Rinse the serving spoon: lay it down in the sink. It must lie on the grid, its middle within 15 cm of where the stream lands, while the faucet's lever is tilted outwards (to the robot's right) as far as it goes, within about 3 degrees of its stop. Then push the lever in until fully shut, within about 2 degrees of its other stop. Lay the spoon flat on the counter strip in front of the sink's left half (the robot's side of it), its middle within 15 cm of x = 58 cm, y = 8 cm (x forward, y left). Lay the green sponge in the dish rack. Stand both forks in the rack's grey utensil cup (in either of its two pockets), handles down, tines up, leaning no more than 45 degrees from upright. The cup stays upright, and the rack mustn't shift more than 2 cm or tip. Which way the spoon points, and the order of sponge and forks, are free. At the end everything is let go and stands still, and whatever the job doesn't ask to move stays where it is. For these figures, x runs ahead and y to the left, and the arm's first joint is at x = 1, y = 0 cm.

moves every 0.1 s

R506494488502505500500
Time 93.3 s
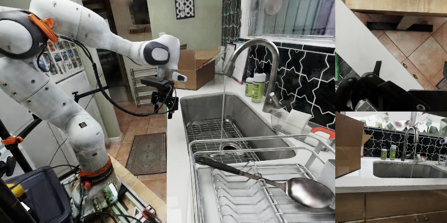C526 R484592416477595481427496568088e403493366

R512489475503510500500
R514486471504512500500
R516480465505514499460
R516476463505514499460
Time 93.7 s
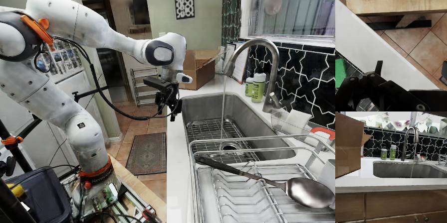C526 R489591408475596487435493576080e402493365

R516474461505515499460
R517474459506516499469
R518474458506516499478
R517474459506516500487
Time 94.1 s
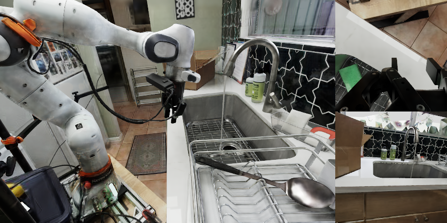C526 R495585395475597496449490585045e400494362

R517475460506515500500
R518475461506515500500
R518475462506515500500
R518476462507516500500
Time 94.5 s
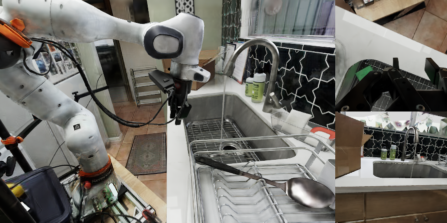C526 R500579382476597505463486592044e399494361

R519476462507516501500
R520477462507516501500
R522478462507516501500
R523479462507516501500
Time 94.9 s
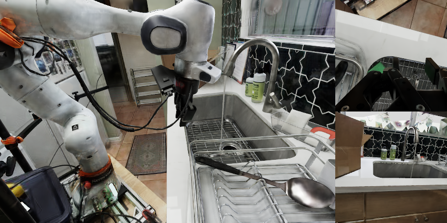C526 R505574370479597515479481596044e400494361

R523480461506516502500
R524480460506515502500
R525480460506515502500
R525481460506515501500
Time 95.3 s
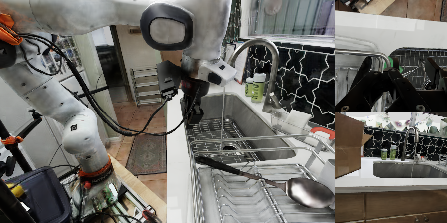C526 R511569358482596524495475597044e405493362

R526482459506516501500
R526483458506516501500
R526485459506515501500
R528488458506515501500
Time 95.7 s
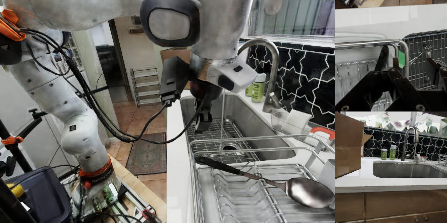C526 R516566348487594531510470595044e411493363

R530491457506515501500
R529493459506515501500
R531501460505515501500
R532507461505514501500
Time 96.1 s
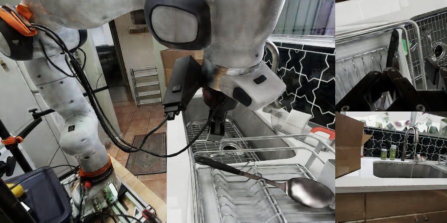C526 R524565335495591540528463588044e423493365

R531510464504513502500
R524509472503509502500
R520512482502506502500
R516514491502504501500
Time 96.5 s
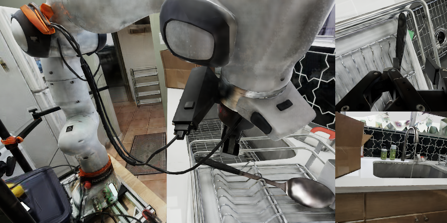C526 R530569328498590543538461584044e434495367

R512513496502503500500
R510512496
R510509495501502498500
R509508495501502498500
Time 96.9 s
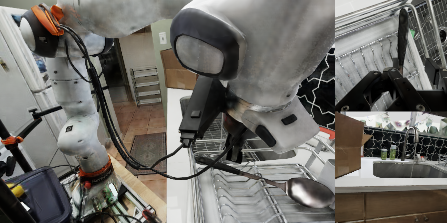C526 R532573328497590545541460582044e438496368

R509508496501502497500
R508509496501502497500
R508509497501502497500
R507508497501502497500
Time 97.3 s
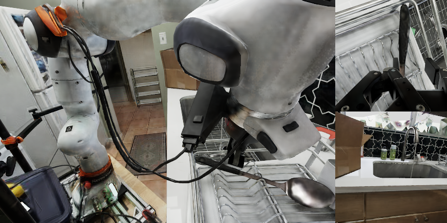C526 R533576328498589545542460581044e439497368

R506506497501502497500
R505503497
R504501497
R504500498
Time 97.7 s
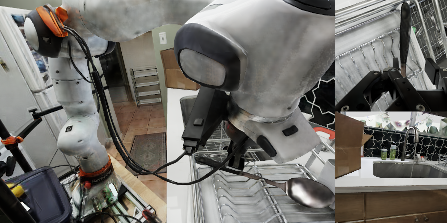C526 R534577327499589545543460581044e440497368

R504500498
R503500498
R502500499
hold
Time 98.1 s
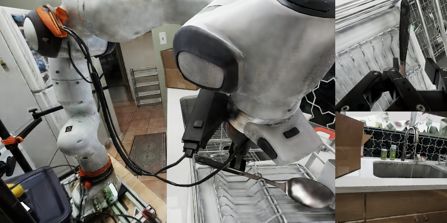C526 R535577327501589545543458580044e440497368

hold
hold
hold
R504513505
R508527509
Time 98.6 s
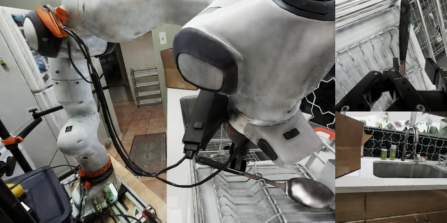C526 R535578327502589546542458580044e440497368

R511539514
R512546518500500502500
R510541516
R507538517
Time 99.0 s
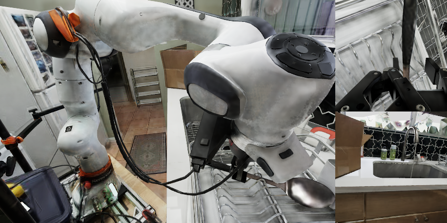C526 R538590331501589546543458580044e444498370

R504536518
R502530517
R501525516
R500517513
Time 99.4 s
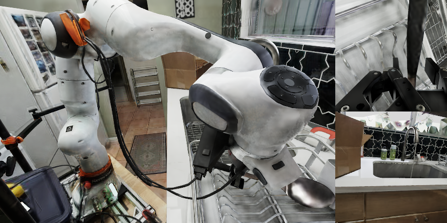C526 R539600335501589546544459580044e446499371

R500512510
R501506507
R501502505
R501500504500500499460
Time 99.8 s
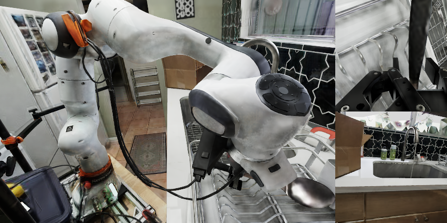C526 R539602337501589546544458580042e446499371

R501500504500500499460
R501500504500500500460
R501499504500499500469
R501499504500499500478
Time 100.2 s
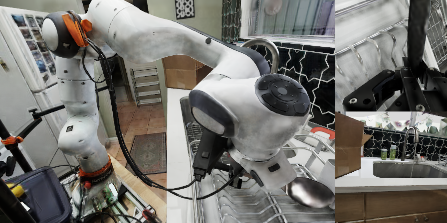C526 R539603337501589546544458580016e446499371

R499499502499499500484
R499499501499500500484
R499499501499500500484
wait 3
R499499500
R498484500
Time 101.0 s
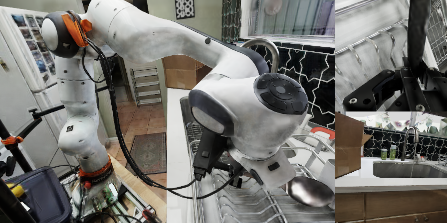C526 R539603338502589546543458580016e446499372

R498469500
R499448502
R499431503
R498424514500503502490
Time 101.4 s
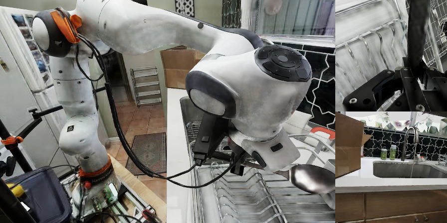C526 R540591339502590544542459581016e440497371

R497425525499505504490
R497435540498508505490
R498444551497509506490
R498450557496510507490
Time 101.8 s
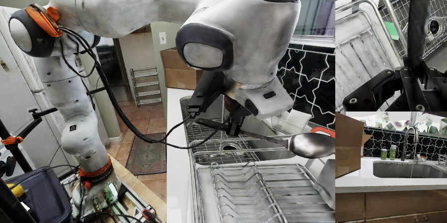C526 R541574348504591542547462579016e430494369

R497454559495510507490
R496468539496508506490
R495481520498506504490
R495492502499504503490
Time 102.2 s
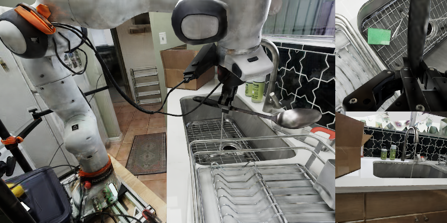C526 R541563364503593538554467577016e423493368

R495498494500503503490
R496500494500502503490
R496500495500502503490
R496500496500501503490
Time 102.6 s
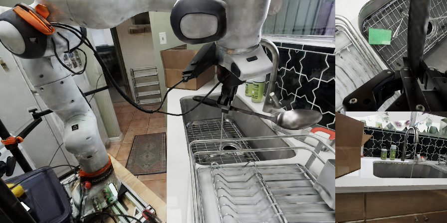C526 R541563363503593538556467576016e422493368

R497500497
R499499498
hold
R502499500
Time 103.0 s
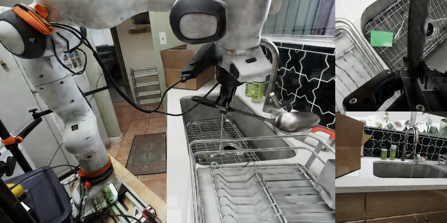C526 R540563362502592538556468576016e422493368

R503499500
R503499500
R503500500
R502500500
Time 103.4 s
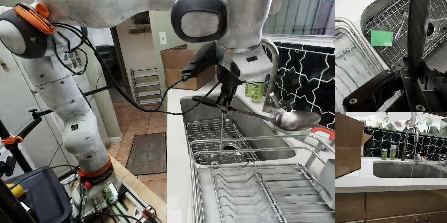C526 R540562362502593537556468576016e423493368

hold
hold
hold
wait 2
R499503515499502500490
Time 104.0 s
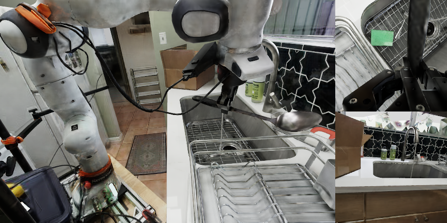C526 R540562362501593537557469576016e423493369

R499506530498504501490
R499508537497505501490
R498512543496506501490
R497515545496507500490
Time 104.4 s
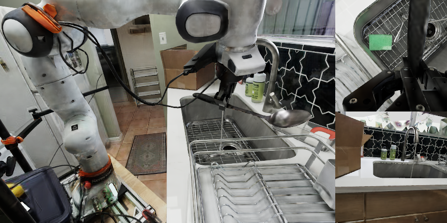C526 R541564372499594534561474574016e423493370

R495516547496507500490
R494513537497506499490
R493514537498506499490
R493516537498506499490
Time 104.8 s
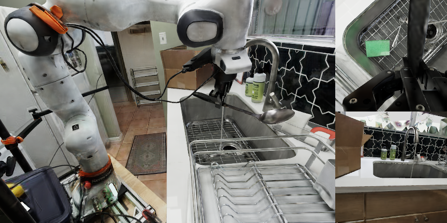C526 R541568384498596530567479572016e423492372

R493518542497507499490
R493516534498505499490
R493518536497505499490
R493520536497505499490
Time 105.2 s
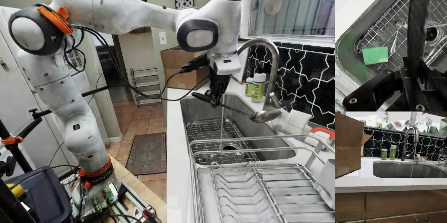C526 R540573395498596526571483568016e422492373

R493523539497506499490
R494520532498505498490
R495523532497505499490
R496526532497505499490
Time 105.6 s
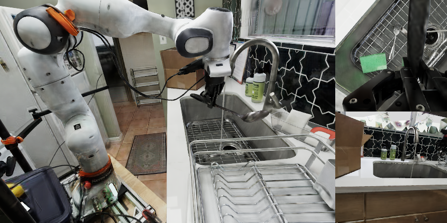C526 R539579406498597524575486565016e423492375

R496530536497506499490
R497526529497505499490
R498528530497504499490
R498529530497505500490
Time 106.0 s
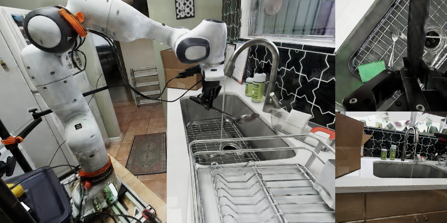C526 R538586415497598521578489562016e425493378

R499532534497505500490
R499526528497504499490
R500528530497504499490
R500529531497505499490
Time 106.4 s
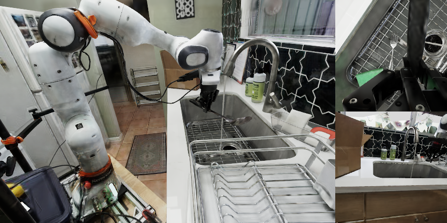C526 R538594424496598518581492559016e429493382

R500532534497505499490
R501526527497504499490
R502528528497504499490
R504528530497505499490
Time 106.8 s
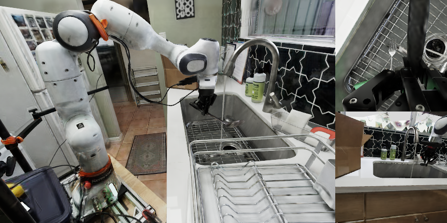C526 R537602433495599515583496555016e433495387

R506530534497505499490
R506524529498504499490
R508526531498504499490
R510527532498505499490
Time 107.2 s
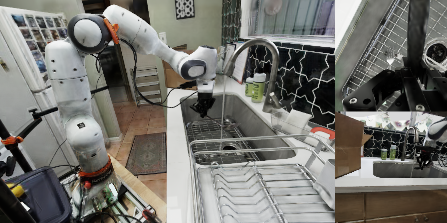C526 R537610441495599512586498552016e438498392

R511529536498505500490
R510524531498504499490
R511526533498504499490
R512528534498505499490
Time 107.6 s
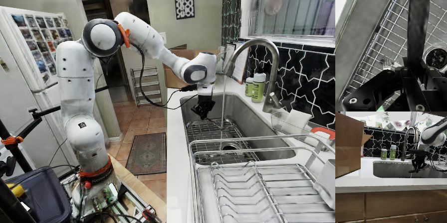C526 R538617449494599509587501549016e444501398

R513530537498505500490
R511525531499504499490
R512527532499504499490
R512529533499504499490
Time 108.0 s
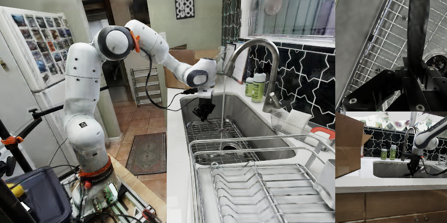C526 R540626458492600506589504545016e450507405

R513531536499505500490
R511525530500504499490
R511528531500504499490
R511531531500504499490
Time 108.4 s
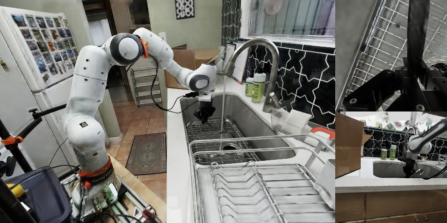C526 R542635465491600504591506541016e455514412

R512535533500504500490
R511540533501504500490
R511544531501504499490
R511544528501503499490
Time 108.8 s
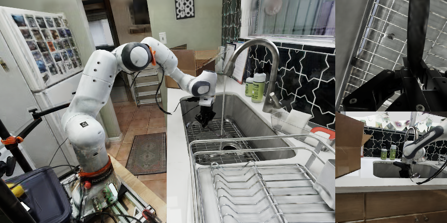C526 R544645471490599503592508538016e460521417

R510545524
R509545521501502498490
R507536516
R506531513
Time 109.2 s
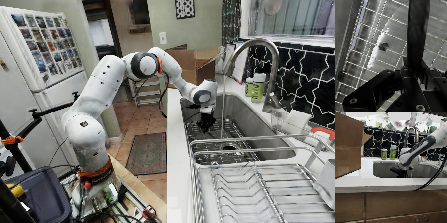C526 R545659475489599501592509537016e465531422

R505526511
R505519510502501498490
R504514509502501498490
R504507509502501498490
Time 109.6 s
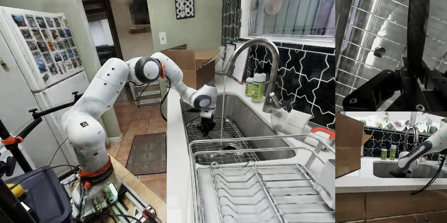C526 R545667476489599501593510536016e467536424

R503502508502501498490
R503499508503501498523
R502498507503500498523
R502498507502500498523
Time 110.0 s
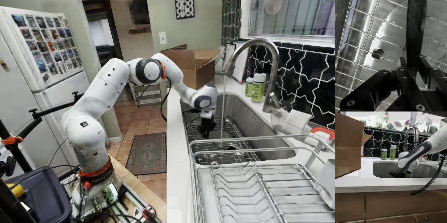C526 R546668477489599501593509536029e467537425

R502498506502500498515
R500499505502500498506
R499499503
hold
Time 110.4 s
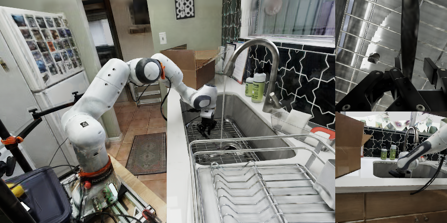C526 R547667479491600504593507535040e467537425

R498500497
R498501496
R499500496
R499499497
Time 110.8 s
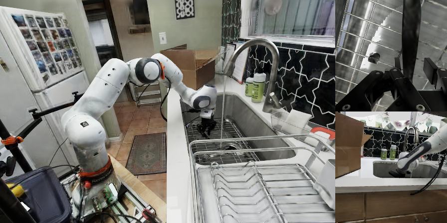C526 R546668478491600503593507536040e467537425

R499498498
R499482499
R499467500
R498446493500497499500
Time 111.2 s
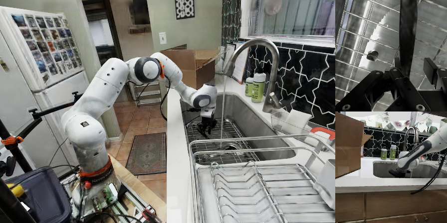C526 R548664479493600504593505536040e465534424

R496430485499495499500
R494429464498489496500
R494433447496484493500
R493443432495479491500
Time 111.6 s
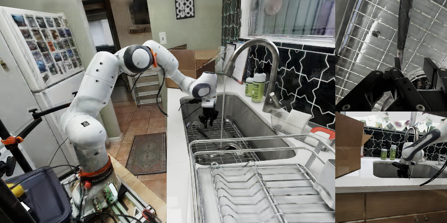C526 R550645471499600503589500546040e459522419

R493449427496477489500
R493453427496476488500
R493454428497475487500
R494453429497475487500
